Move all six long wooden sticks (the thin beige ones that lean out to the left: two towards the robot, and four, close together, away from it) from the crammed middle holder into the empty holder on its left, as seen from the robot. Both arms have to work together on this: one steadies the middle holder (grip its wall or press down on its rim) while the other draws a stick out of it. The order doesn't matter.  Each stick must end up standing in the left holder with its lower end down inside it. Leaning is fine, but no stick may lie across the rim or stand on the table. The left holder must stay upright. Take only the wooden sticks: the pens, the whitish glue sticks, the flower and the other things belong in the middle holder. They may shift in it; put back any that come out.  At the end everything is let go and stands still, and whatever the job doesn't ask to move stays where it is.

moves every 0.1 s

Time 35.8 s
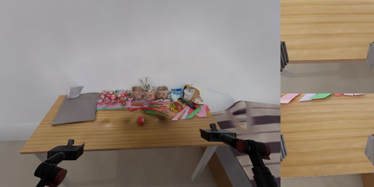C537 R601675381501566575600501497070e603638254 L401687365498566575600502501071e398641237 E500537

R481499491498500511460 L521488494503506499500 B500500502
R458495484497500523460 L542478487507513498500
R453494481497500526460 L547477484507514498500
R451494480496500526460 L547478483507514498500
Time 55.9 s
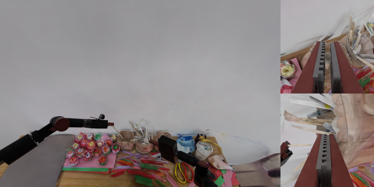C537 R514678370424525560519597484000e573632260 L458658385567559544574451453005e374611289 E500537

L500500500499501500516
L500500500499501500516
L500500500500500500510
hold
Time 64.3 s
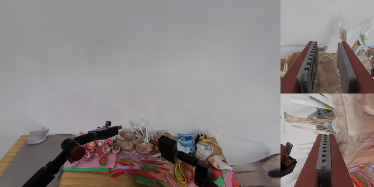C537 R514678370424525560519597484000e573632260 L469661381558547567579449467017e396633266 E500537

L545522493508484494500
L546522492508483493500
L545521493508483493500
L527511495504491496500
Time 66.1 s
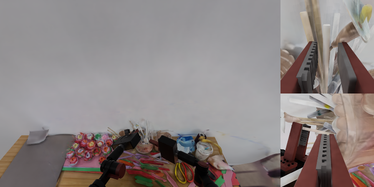C537 R514678370424525560519597484000e573632260 L493673385541531586581444482013e445628255 E500537

L500500500500501500482
L500500500500500500491
hold
hold
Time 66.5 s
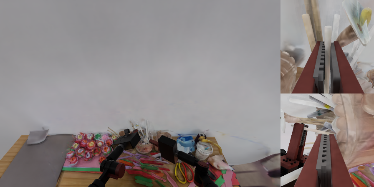C537 R514678370424525560519597484000e573632260 L493673385541531586581444482004e444628255 E500537

hold
L492495501501497496496
L485491503502495493496
L482484508501497495496
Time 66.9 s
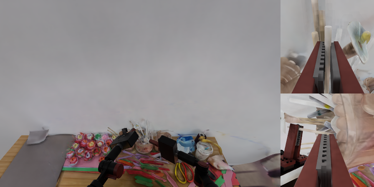C537 R514678370424525560519597484000e573632260 L489670386539528588578439484004e443629254 E500537

L481478511500498498496
L481474511503499498496
L480472510505500498496
L478472506508500498496
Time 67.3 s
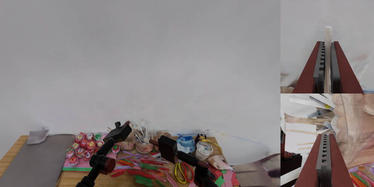C537 R514678370424525560519597484000e573632260 L481660390539523589576438483004e437631254 E500537

L478471503510499497496
L476470501510499497496
L475470499510500498496
L467480497505499505496
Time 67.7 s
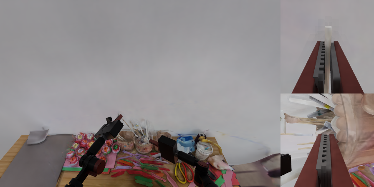C537 R514678370424525560519597484000e573632260 L468645391538507592575440474004e425635252 E500537

L459490496499497512496
L476496497499498508496
L495500499
hold
